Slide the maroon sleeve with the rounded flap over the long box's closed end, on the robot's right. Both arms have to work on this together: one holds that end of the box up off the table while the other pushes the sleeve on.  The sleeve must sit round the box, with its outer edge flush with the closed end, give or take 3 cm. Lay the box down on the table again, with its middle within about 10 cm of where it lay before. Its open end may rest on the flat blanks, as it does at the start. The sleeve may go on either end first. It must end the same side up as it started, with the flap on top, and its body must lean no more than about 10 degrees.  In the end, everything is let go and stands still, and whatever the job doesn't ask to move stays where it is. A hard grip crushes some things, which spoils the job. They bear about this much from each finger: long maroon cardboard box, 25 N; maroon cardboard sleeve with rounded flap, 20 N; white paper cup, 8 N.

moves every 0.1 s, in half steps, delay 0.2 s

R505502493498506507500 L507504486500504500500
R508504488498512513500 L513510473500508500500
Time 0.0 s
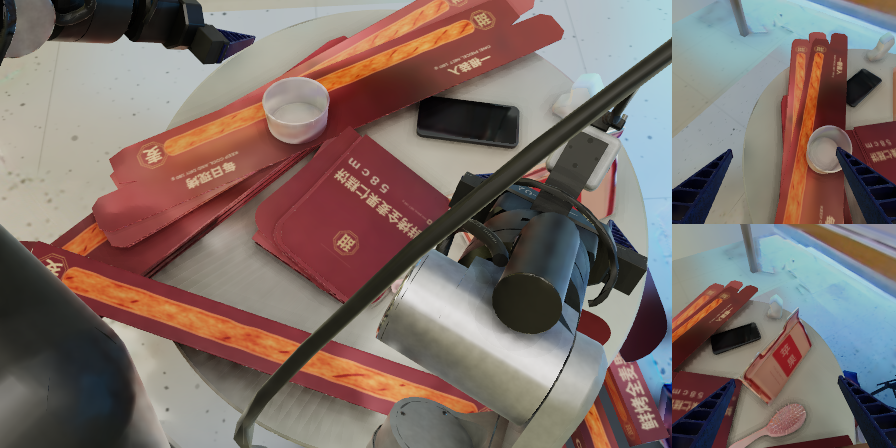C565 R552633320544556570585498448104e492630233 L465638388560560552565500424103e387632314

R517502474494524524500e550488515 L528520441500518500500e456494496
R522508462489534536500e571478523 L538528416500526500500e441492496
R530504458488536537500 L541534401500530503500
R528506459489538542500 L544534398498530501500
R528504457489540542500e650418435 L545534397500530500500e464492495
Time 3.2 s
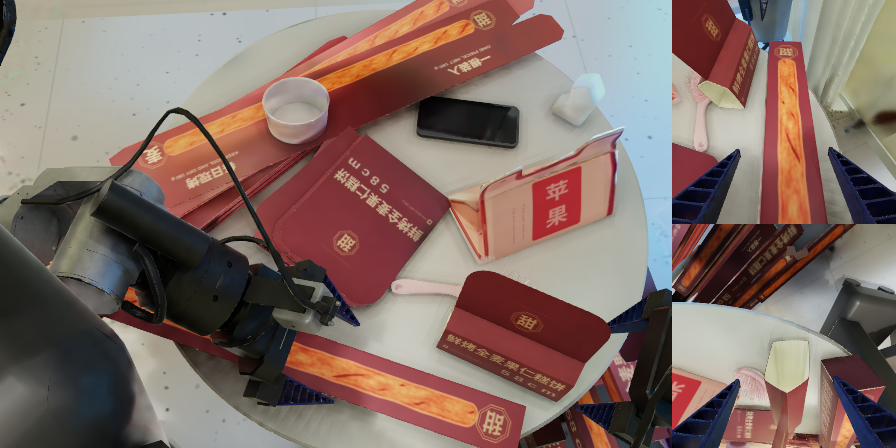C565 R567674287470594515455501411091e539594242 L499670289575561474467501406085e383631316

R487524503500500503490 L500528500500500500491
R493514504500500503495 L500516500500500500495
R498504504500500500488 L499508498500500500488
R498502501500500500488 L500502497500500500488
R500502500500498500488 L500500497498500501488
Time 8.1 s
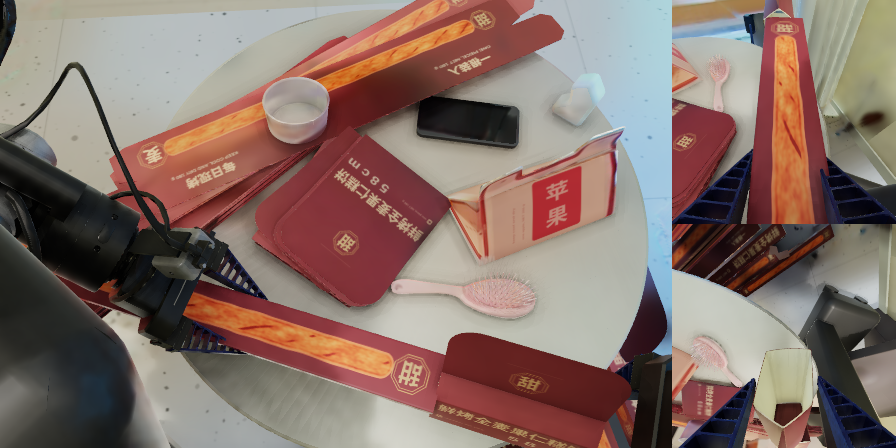C565 R556657269472595511467502406063e540585211 L476662297580552470467497406057e356616329

R487502501
R492502499
hold
hold
hold
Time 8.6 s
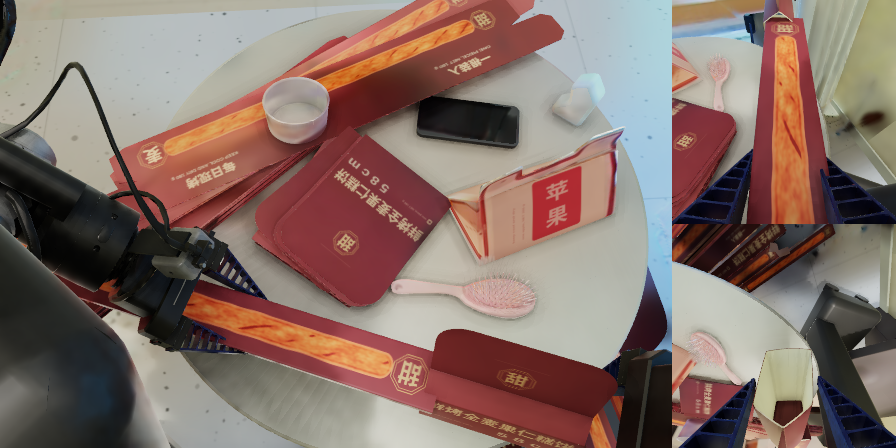C565 R554658270472595512467502406063e540583210 L476662297580552470467497406057e356616329

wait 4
R486500505
R472500511
R451502519
R436504524
R429504525
R429504525
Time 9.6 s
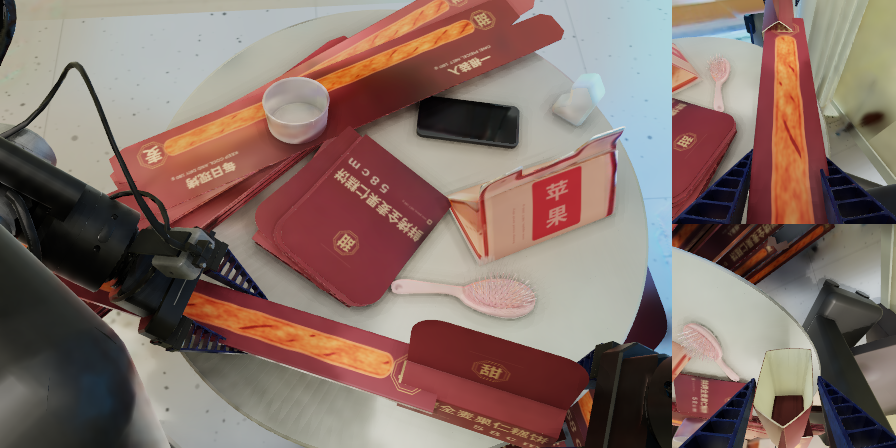C565 R546658272472595511466501406063e539584208 L476662297580552470467497406057e356616329

R426506525
R426506525
R433504524
R442502522
R461502516
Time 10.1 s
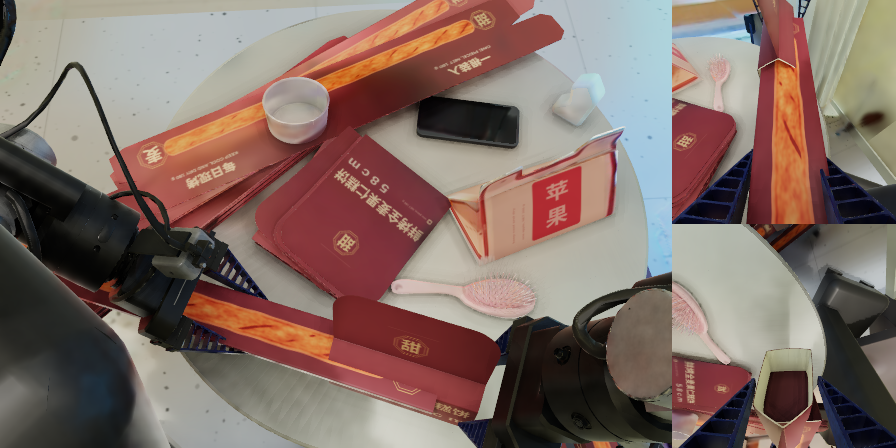C565 R529659278473596511466501406063e538586207 L476662297580552470467497406057e356616329

R475500511
R488500508
R494498505
R500500503
hold
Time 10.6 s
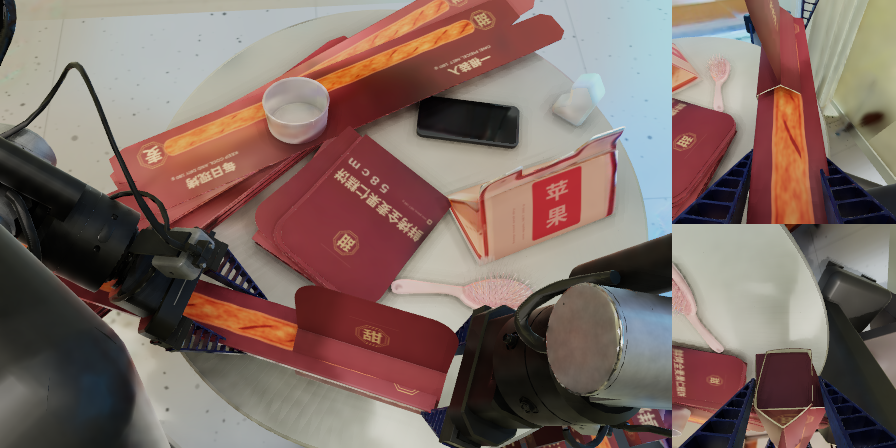C565 R521660281472595511467501406063e537588208 L476662297580552470467497406057e357616329

hold
R522514494501500504500 L522510492
R543530486502500506500 L545522485501500504500
R565548477502502509500 L564534476502500509500
R578560474504502510500 L577542473504500510500
R571560475502504509500 L570542473502500509500
R561554479502504509500 L560540477504500507500
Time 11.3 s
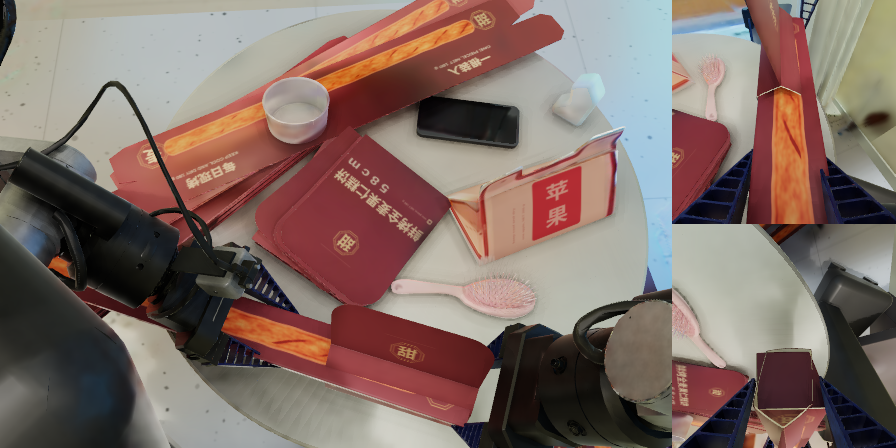C565 R532667278468594513468502405063e536590209 L486667294578556471467497406057e367623325

R543544486502502506500 L542534482502500506500
R530536489501502504500 L529530488501500504500
R517526495 L516524494
R509520498 L509518495501500504500
R503512500501500502500 L503512497
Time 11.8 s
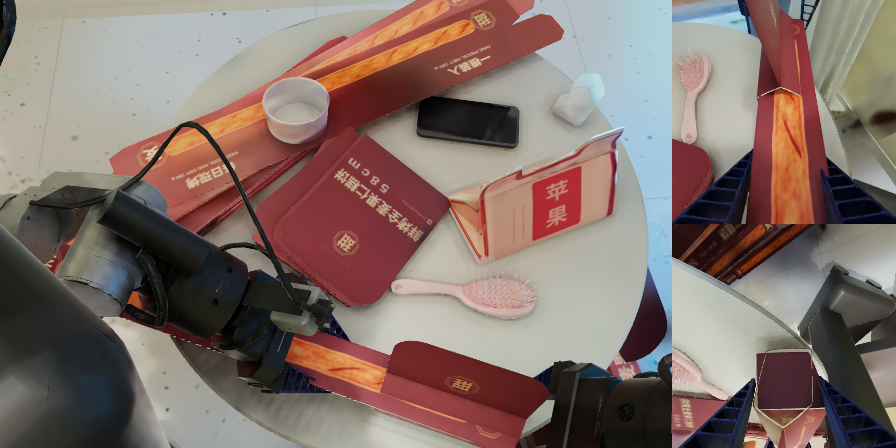C565 R544679273463591516467503406063e536595214 L498675289575560472467498406057e382630319

R501508502 L502506499
R501504502
hold
hold
hold
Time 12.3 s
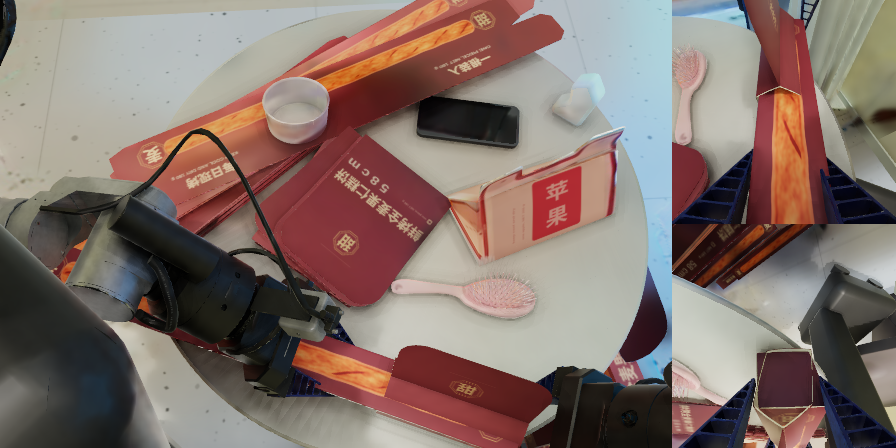C565 R545681273462591516467503406063e536597215 L499677289574561473467498406057e384630318

R500500503500500500532 L500500500500500500539
R500498503500500500532 L500500500500500500539
R504496499500500500521 L500494500500500500526
R510494496 L500490500500500500507
R525484492 L500476500
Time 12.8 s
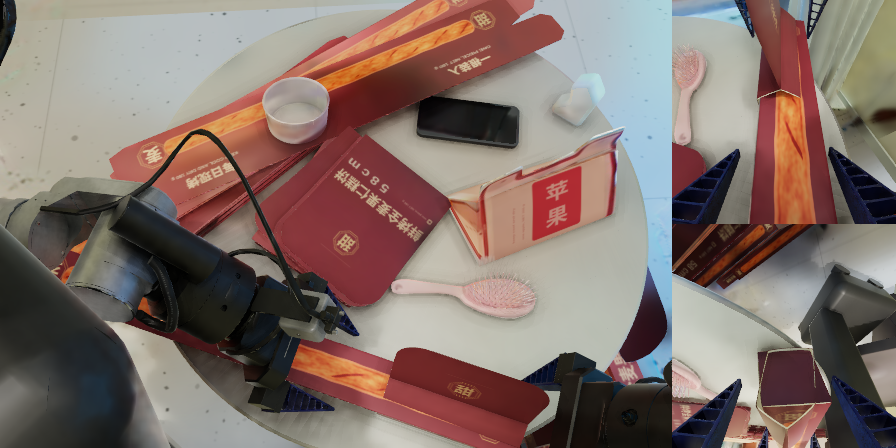C565 R545681273462591516467503406093e536596216 L499677289574561473467497406091e384630318

R535476488 L500466503
R540458489 L499450508
R540444489 L495440512e503494524
R539436490 L490442522e496490532
R532436491 L485446529
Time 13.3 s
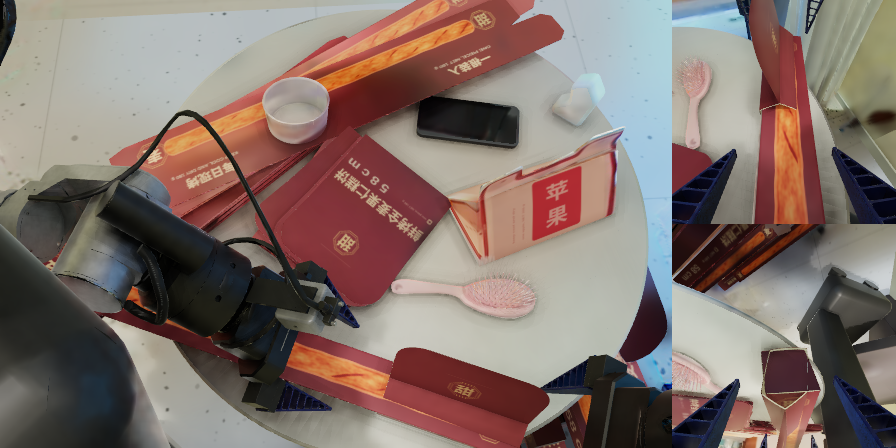C565 R551674270461591516467502406095e538593217 L499669289574562472467497406095e384630320

R523452493 L486462526
R516468497 L492476518
R506486498 L495490510
R503494500 L498496507
L498500504
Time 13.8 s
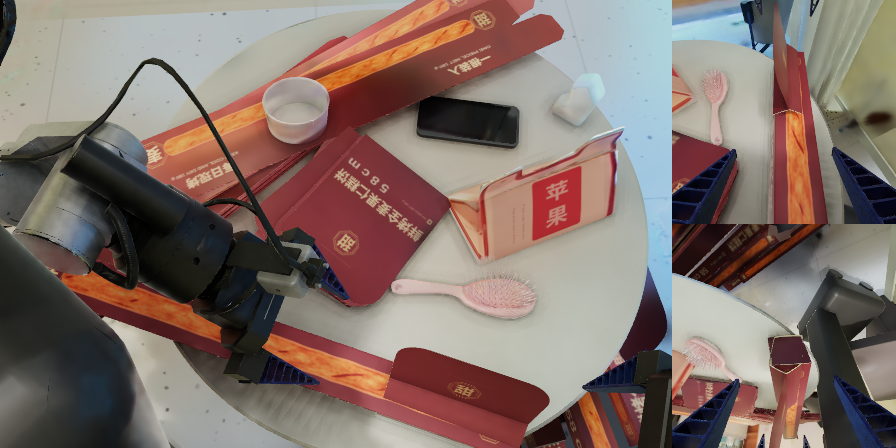C565 R557663268462591516467503406095e541587216 L496659293574561472467497406095e383628325

L498500504
L498500504
L498500504
hold
hold
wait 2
